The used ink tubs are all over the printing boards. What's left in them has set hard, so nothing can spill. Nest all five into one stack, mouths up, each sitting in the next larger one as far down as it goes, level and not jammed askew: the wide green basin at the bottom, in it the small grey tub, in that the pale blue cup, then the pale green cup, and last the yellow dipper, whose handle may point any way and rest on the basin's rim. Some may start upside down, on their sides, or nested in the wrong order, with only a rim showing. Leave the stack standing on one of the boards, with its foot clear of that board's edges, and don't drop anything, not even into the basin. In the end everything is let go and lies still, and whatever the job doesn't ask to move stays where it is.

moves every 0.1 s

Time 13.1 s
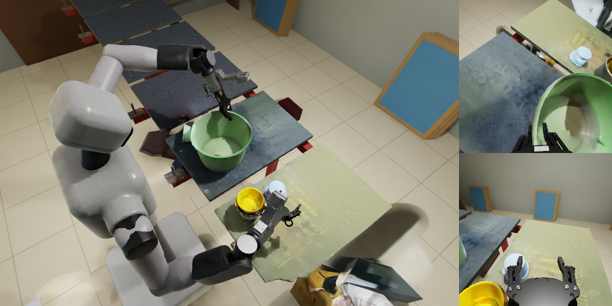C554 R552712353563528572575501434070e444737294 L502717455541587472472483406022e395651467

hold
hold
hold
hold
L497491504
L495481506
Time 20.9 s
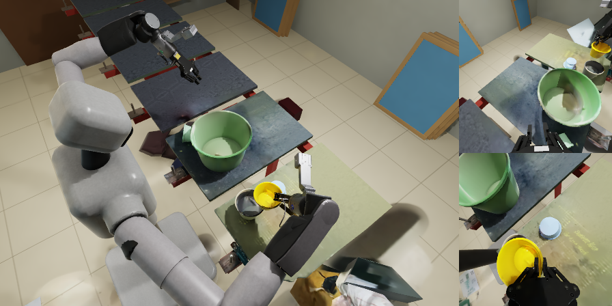C554 R543706352486583553597524489006e497668263 L469680472565573480470500405023e351652463

R518491489500507500494
R514493491500506500494
R509495495501504500494
R508497496500503500494
R508497495500503500494e498491498
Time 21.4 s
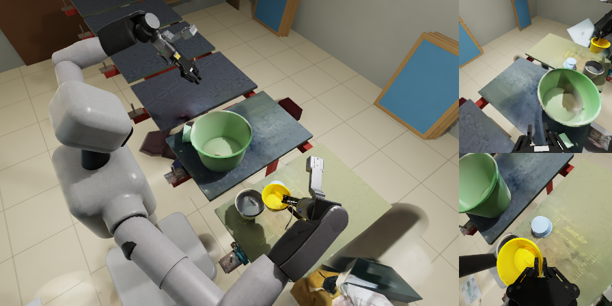C554 R549704349490583555595524481006e497666262 L469680472565573480470500405023e351652463

R507497496500503499494e498489497
R508495495500503498494
R507495496500503499494
R507497496
R506497496500502500494
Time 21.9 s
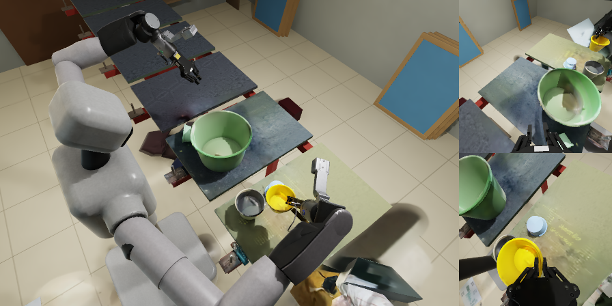C554 R552702347493583555594523476006e496664262 L469680472565573480470500405023e351652463

R503498499
hold
Re499495499
Re499495499
R502498499
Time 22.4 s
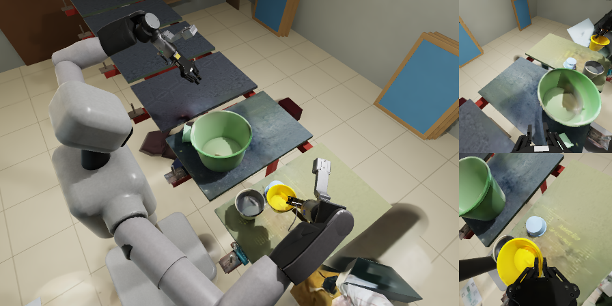C554 R552702347493583555594523476006e496663262 L469680472565573480470500405023e351652463

hold
hold
hold
hold
hold
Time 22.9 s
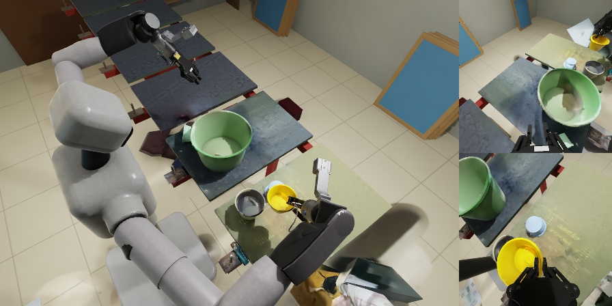C554 R553702347493583555594523476006e496663262 L469680472565573480470500405023e351652463

hold
hold
R506521497500501501494e501503501
R519569489499503503494e503511503
R525608476497506504494e504517504
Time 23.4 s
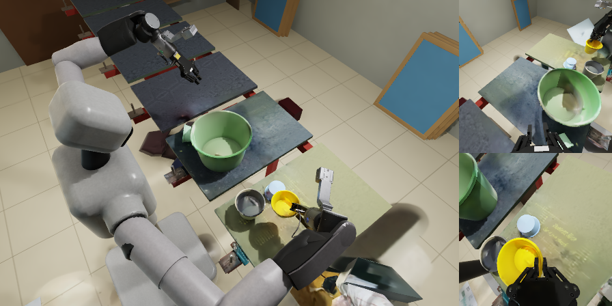C554 R559718345495582556594524474006e496665262 L469680472565573480470500405023e351652463

R517597473496507504494e503515503
R504549484497504504494e501508502
R498513496
R499501501
hold
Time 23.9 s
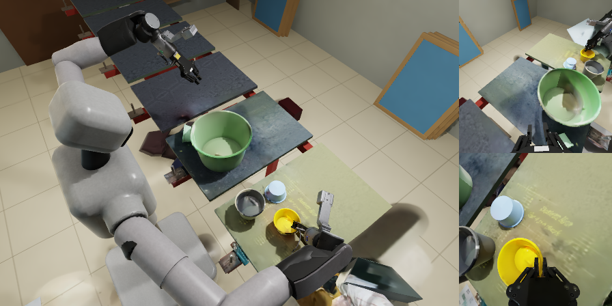C554 R562736339495584554591526469006e497668263 L469680472565573480470500405023e351652463

hold
R499501500500500500516
R499501500500500500516
R499501500500500500512
hold
